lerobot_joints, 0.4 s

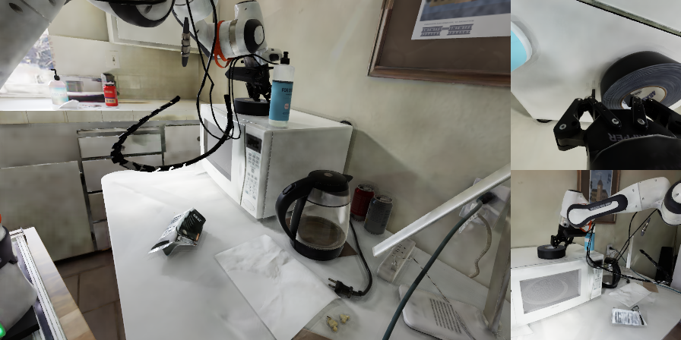R joints -12 37 30 -74 -28 129 25, 813 106 335, 39 -1 -92, 8 100 2, 65. Camera 59 -511 468, 71 60 -37, 67 -74 8
{"j1.pos": -12.4, "j2.pos": 37.2, "j3.pos": 29.6, "j4.pos": -73.9, "j5.pos": -28.2, "j6.pos": 128.9, "j7.pos": 25.1, "grip.pos": 74}

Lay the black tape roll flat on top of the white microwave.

{"j1.pos": -14.1, "j2.pos": 31.8, "j3.pos": 31.6, "j4.pos": -74.8, "j5.pos": -25.3, "j6.pos": 124.4, "j7.pos": 23.9, "grip.pos": 73}
